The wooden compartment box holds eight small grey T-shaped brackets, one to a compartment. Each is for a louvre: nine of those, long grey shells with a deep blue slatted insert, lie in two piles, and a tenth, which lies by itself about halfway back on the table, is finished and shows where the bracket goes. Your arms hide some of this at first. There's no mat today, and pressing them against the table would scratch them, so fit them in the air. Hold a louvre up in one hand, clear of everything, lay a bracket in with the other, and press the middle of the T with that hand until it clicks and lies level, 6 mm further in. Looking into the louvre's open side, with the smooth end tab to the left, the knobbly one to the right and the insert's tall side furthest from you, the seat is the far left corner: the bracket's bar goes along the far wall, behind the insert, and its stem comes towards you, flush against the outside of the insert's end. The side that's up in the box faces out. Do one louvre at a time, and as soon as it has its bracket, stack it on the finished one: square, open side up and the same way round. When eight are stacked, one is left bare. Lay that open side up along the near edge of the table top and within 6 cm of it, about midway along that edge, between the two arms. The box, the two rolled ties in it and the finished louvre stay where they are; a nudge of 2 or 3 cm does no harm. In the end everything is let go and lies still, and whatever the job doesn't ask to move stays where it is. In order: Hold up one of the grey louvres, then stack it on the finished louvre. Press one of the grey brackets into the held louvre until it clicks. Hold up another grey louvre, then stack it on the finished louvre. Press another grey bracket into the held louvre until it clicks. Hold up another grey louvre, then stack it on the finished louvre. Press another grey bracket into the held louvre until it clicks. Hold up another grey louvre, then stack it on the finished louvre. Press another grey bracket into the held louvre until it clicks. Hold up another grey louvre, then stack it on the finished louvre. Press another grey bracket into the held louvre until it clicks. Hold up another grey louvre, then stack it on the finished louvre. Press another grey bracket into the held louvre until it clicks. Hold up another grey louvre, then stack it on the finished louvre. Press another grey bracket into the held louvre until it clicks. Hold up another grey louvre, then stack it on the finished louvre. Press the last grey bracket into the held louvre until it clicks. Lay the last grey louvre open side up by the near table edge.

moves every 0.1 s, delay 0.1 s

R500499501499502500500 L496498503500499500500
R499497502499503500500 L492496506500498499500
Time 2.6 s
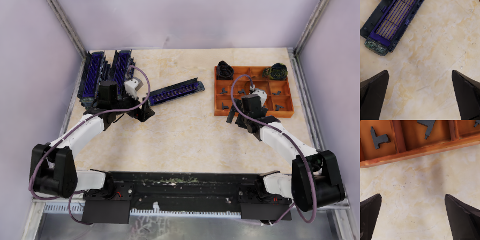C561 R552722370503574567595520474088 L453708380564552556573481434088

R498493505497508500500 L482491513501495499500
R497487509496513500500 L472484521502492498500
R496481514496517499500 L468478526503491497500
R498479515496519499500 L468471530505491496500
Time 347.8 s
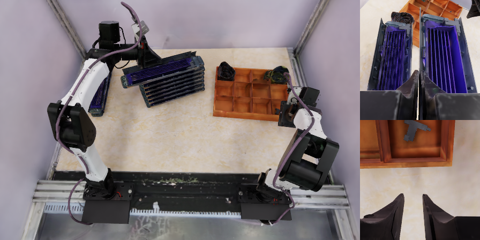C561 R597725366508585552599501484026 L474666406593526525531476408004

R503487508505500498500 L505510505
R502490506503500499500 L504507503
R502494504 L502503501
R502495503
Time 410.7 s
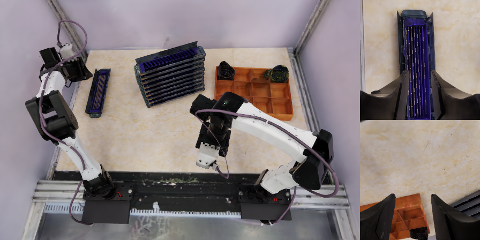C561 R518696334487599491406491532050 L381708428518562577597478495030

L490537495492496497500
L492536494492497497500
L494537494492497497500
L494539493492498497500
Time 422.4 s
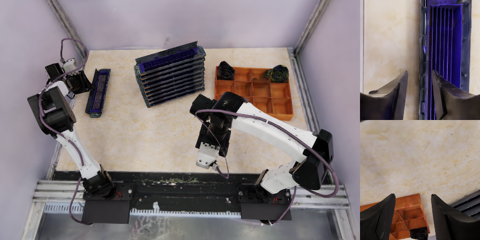C561 R518696334487599491406491532050 L374731427518565574596473501034

L500517499498501501500
L500516499
L500515499
L501514498497501501500
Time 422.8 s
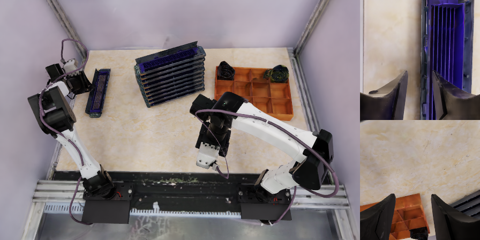C561 R518696334487599491406491532050 L374732428518565574596473500034

L501510498
L501504499
hold
hold
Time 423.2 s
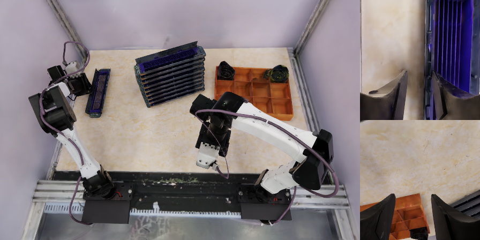C561 R518696334487599491406491532050 L374735427517567573597474501034

L502499500
L502499500
hold
hold
hold
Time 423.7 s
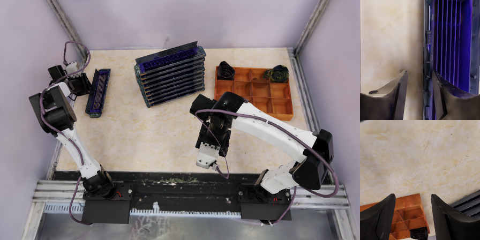C561 R518696334487599491406491532050 L374735427517567572597475500034

hold
L500499500500500500466
L500499500500500500466
L499499500500499501479
L495502498
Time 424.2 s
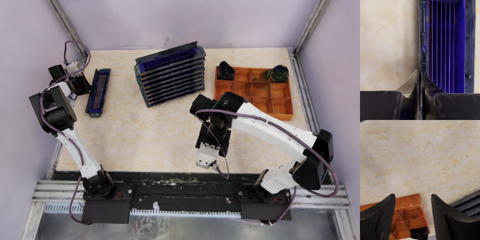C561 R518696334487599491406491532050 L376735428520566573596473498004

L495502498
L496502498
L496496498
L496491498
L496482497
L497474496
L501469490499501501498
L507465485501504500497
